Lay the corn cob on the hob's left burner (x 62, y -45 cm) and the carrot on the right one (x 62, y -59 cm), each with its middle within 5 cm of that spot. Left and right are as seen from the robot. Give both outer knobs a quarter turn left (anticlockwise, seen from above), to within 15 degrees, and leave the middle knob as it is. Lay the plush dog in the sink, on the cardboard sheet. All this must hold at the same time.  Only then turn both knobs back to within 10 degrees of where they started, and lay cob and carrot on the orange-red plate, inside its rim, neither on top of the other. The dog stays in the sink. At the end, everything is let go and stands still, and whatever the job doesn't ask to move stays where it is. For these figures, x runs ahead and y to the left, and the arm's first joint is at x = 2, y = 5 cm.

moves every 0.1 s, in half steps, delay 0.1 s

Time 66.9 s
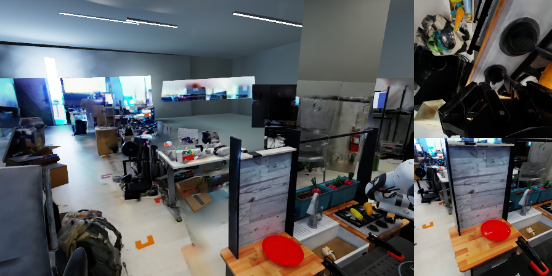C514 R762680496526592529427499568035e688573388

R501508502504486495490e497506499
R501508502505492497490
R501508502505494497490
R501508502505496497490
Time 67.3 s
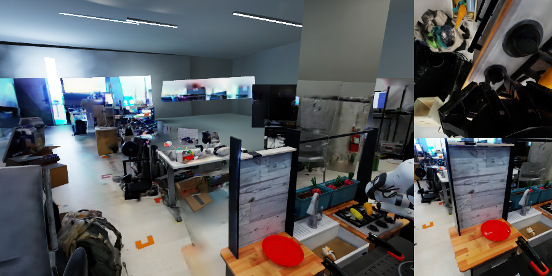C514 R762680496525592530423501564035e688573388

R501508502505496497490
R501508502505496497490
R501508502505496497490
R501508502505496497490
R501508502505496497490
R501508502505496497490
R501508502505496497490
R501508502505498497490
R501508502505498497490
R501508502505498497490
R501504502505498497518
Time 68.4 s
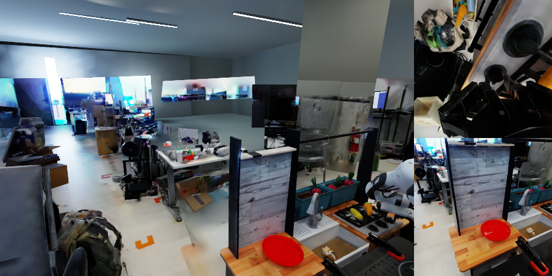C514 R762680496525592530422501563035e688573388

R501498502505498497518
R501498502505498497518
R498500501505498497510
R497500502
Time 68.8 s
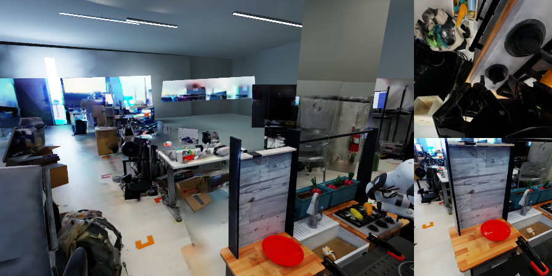C514 R762679496526592530422501563052e688573388

R495500503
R493498504
R493498504
R492500502
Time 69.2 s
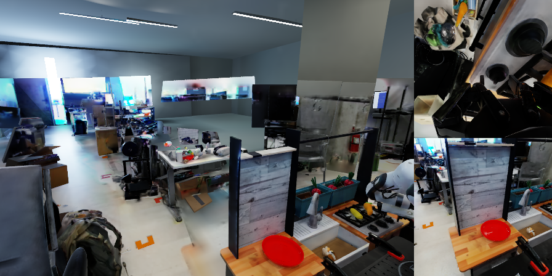C514 R763680496526591531422501563053e688573388

R496498500
hold
R500496500
R503496501
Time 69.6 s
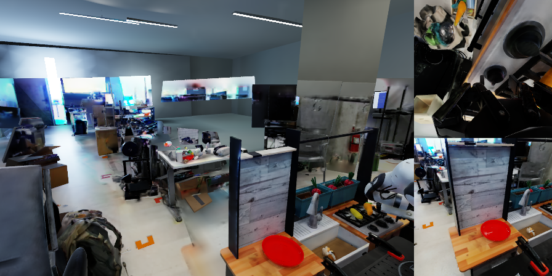C514 R762680496527591533422501562053e687572389

hold
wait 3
R500506500e505506497
R500512500e509512492
R501514502e511516491
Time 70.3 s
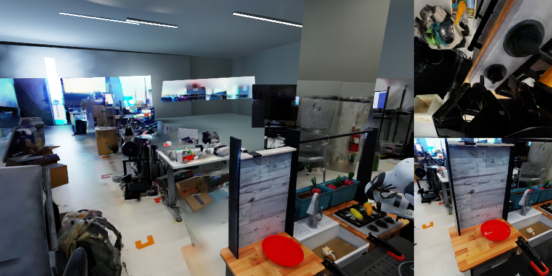C514 R762679496527591533422500562053e687572389

R504512500e513516490
R507508501
R506506503
R506506503
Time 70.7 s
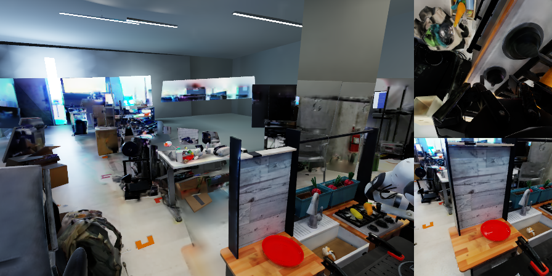C514 R761680496526591532422500562053e687572389

R506506503
R505506504
R503506505
R500506504
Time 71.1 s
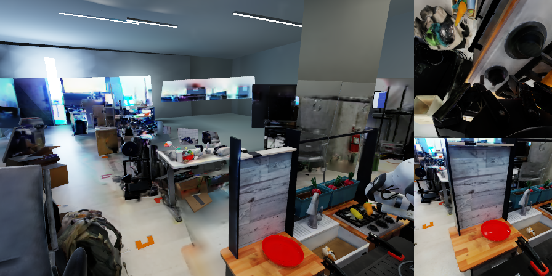C514 R762680496526591532422501562053e688572389

R497504504
hold
hold
hold
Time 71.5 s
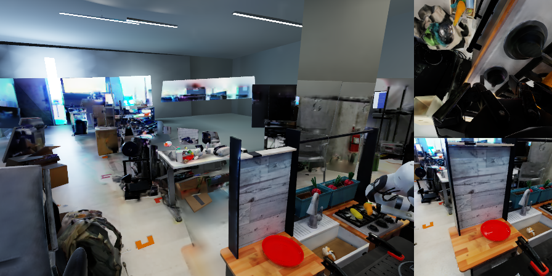C514 R762681496526591533422500562053e689574387

R503498498
R503498496
R503498496
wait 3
R499500498500500500460
R499500498500500500460
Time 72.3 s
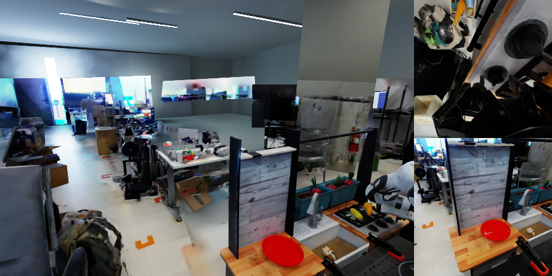C514 R762681496527591533422500562051e689574387

R499500498500500500460
R499500498500500500462
R499500498500500500464
R499500498500500500464
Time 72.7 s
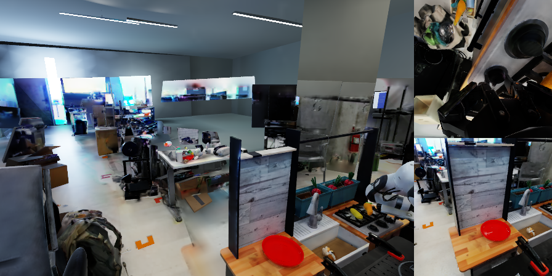C514 R762681496527591533422500562036e689574387

R499500498500500500464
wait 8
Re493494504
R498500497499494498490e493494504
R498500497498488497490e493494504
R498500497495478496490e496494505
R499502494493470495490e496494505
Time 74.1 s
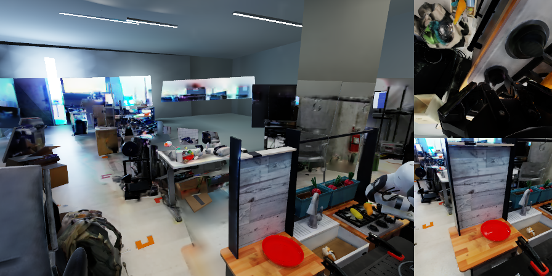C514 R762681496527590534421501561036e689574388

R499502494492464493490e496494505
R498502492489458492490e496494505
R498502492488454491490e496494505
R498502492487450489490e496494505
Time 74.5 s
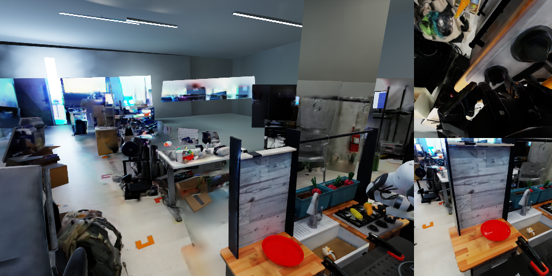C514 R762681497524590536413503549036e688574388

R498502492489448488490e496494505
R498502492489446488490e496494505
R498500492490446487490e496494505
R498500492490448487490e496494505
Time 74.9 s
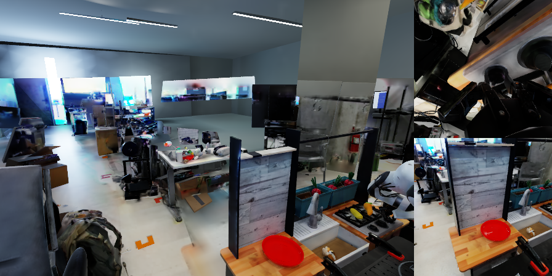C514 R762681497519590539404509525036e688574388

R500500500500500500490
hold
hold
hold
